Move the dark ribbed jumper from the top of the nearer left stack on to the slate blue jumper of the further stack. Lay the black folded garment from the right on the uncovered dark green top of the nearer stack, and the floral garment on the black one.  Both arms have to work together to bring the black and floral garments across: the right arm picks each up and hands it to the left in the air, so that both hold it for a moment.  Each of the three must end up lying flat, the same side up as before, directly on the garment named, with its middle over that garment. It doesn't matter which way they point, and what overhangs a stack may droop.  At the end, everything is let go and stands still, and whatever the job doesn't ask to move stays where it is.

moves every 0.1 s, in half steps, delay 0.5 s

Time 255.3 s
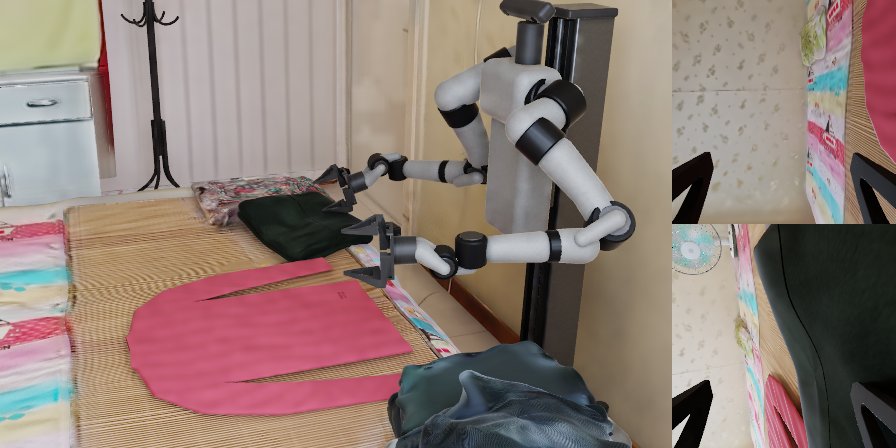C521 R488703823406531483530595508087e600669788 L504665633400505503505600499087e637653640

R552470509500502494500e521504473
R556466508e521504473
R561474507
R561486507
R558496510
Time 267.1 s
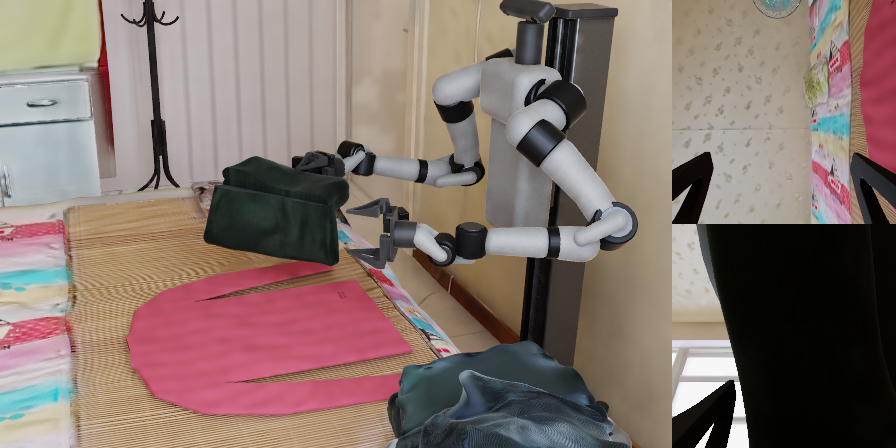C521 R477660729435499424499600500057e588669787 L507661655403502523502600500087e639654642

R488488452499492502490e460482506 L506486546501512503500
R489492463499494502490e462480513 L501488534501510503500
R492500466502494501490 L501488534501510503500
R492502468503494499490 L503488535501508503500
R490498473 L501490528499506502500
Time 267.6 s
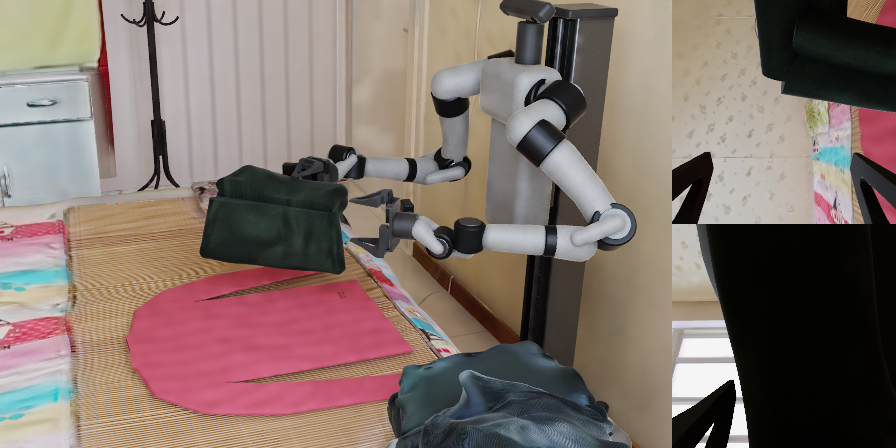C521 R476659714443500418500600500057e578666789 L509660669406501535502600500087e639655642

R490496478500498500490e475486505 L501492523501506503500
R494500481500498500490e478484510 L500492519
R496500488502496501490 L501490517501504503500
R492502493 L501492515
R494502492 L500492513499504502500
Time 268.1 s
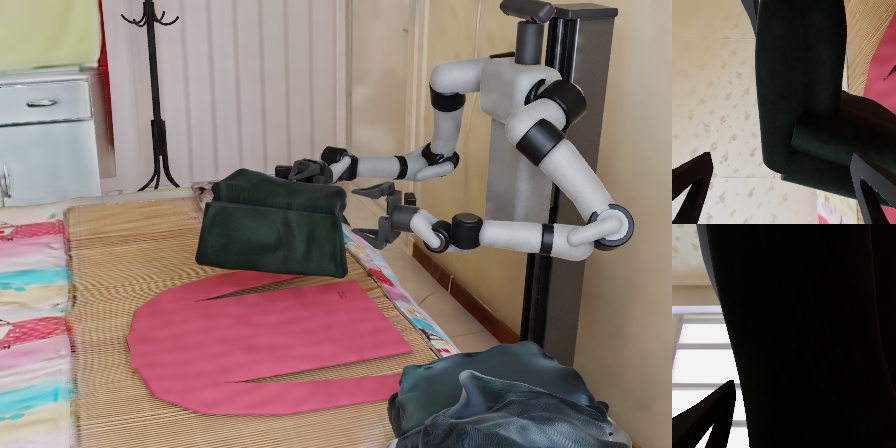C521 R475657705449499414500600500057e571663789 L510659676409500541500600500087e638655643

R497502489 L500492513e492494491
R495504490501500498490e485488506 L500494513500504500500
R493502489e483486507 L500494513
R495500496 L500494506
R492504504 L501496504
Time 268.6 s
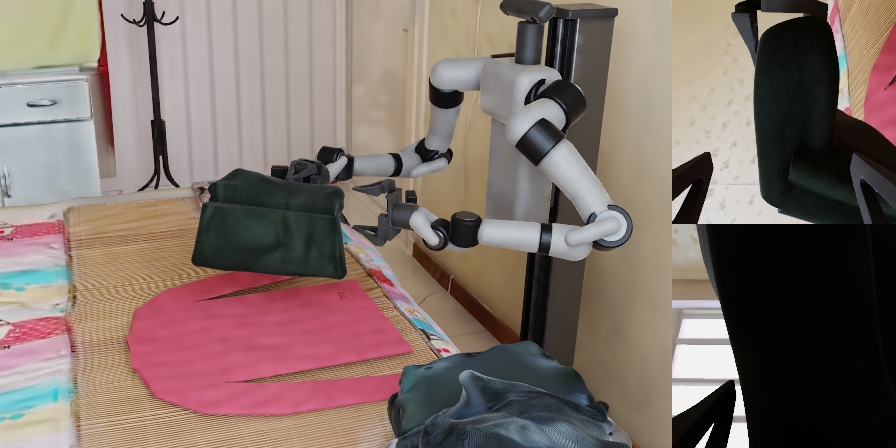C521 R473656700451499413499600500057e566660789 L510658680410500544500600501087e637656643

R495506503 L499496502
R495504503
R495504503
R497502503
R497502501
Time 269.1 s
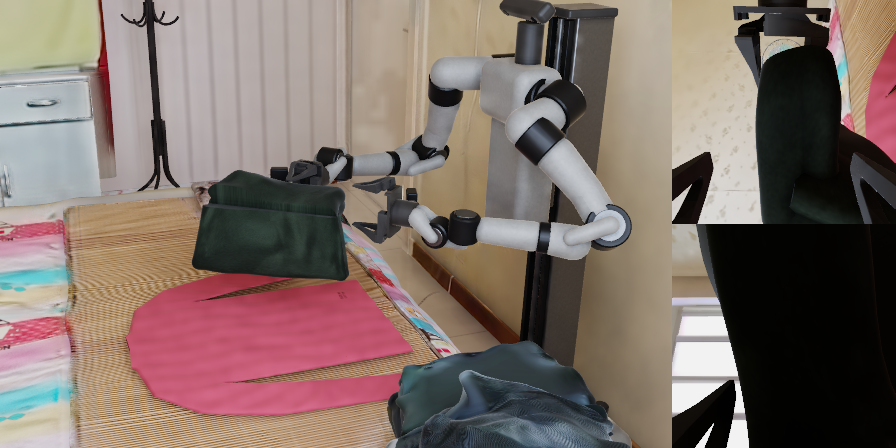C521 R474656697453499412499600499057e564659790 L510657682411499546500600501087e637655642

hold
hold
hold
L493502502
L488502504502502501500
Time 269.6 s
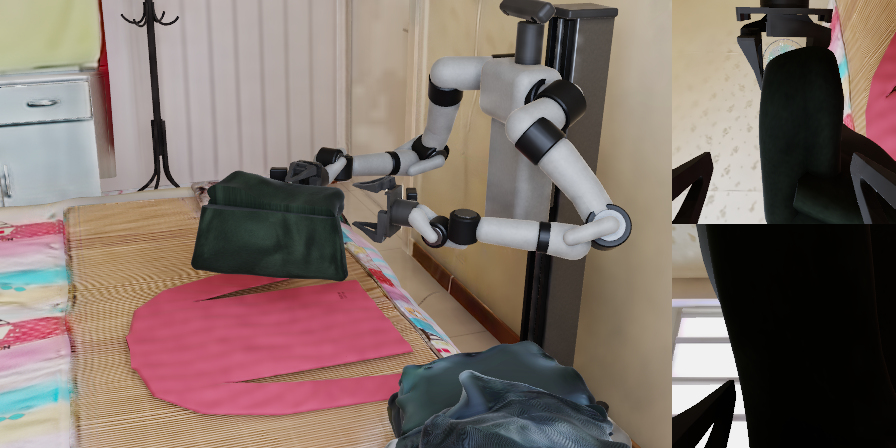C521 R473656697452499412500600500057e564659790 L510657682411499546500600501087e637655642

L472506508
L463506511
L451502520
L449500521
L466496514
L473494512
L472500516
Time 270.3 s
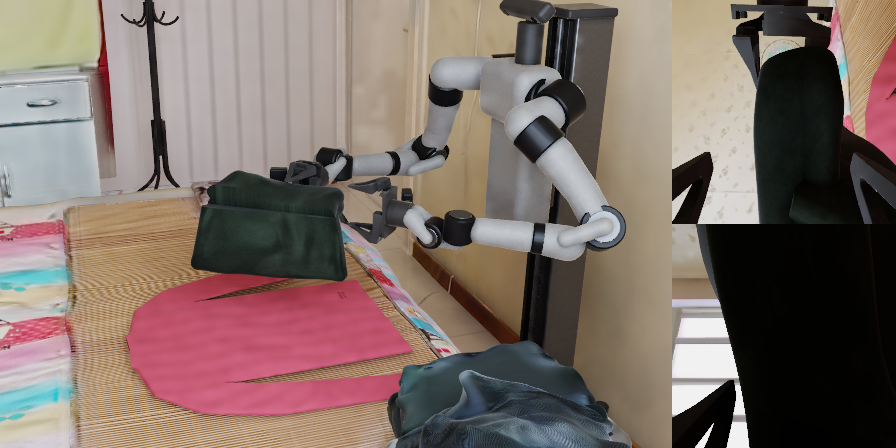C521 R473656698452500412500600500057e564659790 L508658683411499546500600501087e634656642

L471500518e467502506
L480496510e477498501
L484496505
L484500505
L485500508
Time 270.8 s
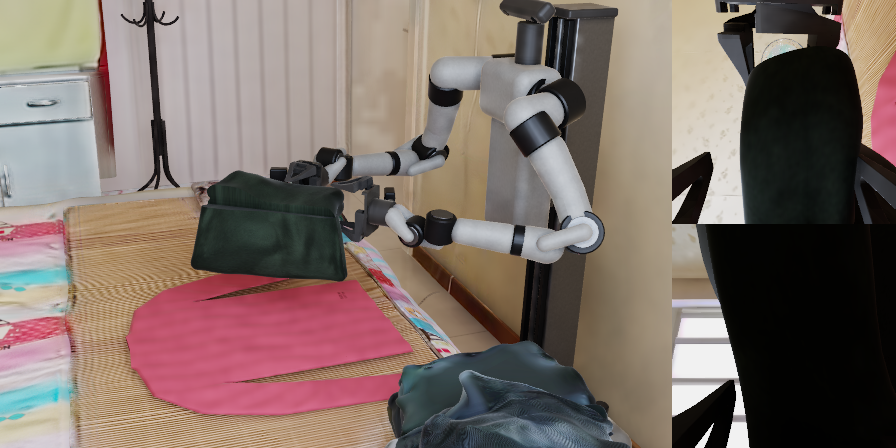C521 R473656698452500412499600500057e564659790 L499658686411499546499600501087e625659645

L486498504
L487498502
L491500503
R504500499 L491500503
R505498497 L488502504
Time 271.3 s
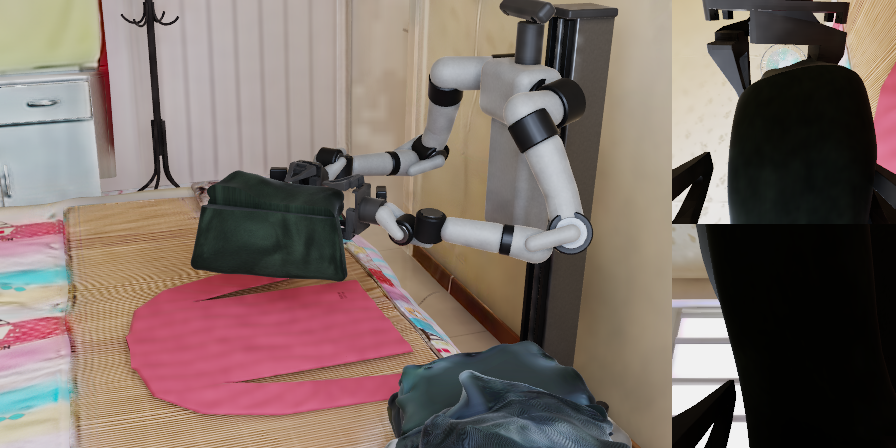C521 R473656698452500412499600500057e564659790 L494659690412499548500600501087e619660647

R505498497 L488502504
R508500494 L493504502500500500460
R506498494 L497504501500500500460
R506492494 L498508499498500499460
R509492492499494504490 L498512499497500497460
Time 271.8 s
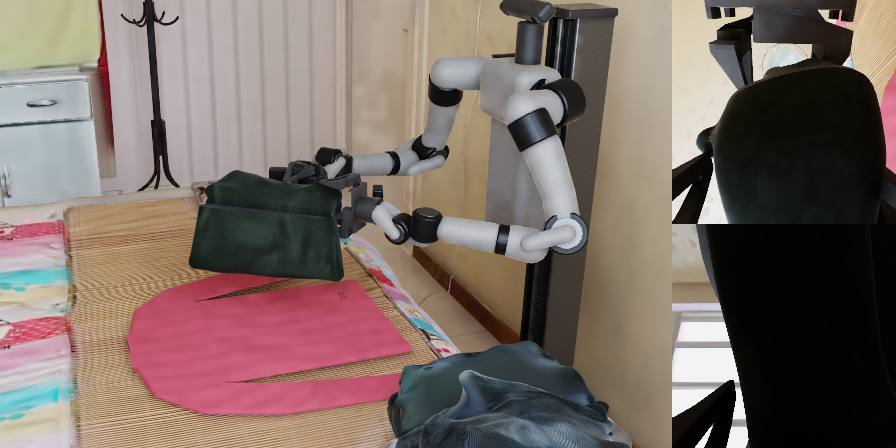C521 R472656698450500413500600500057e564659790 L492658691412498548499600501087e617660647

R506494494 L500506500498500499460
R506494494 L500506500500500500460
R506494494 L500506500501500498460
R506494494 L500506500
R508494494 L499506502
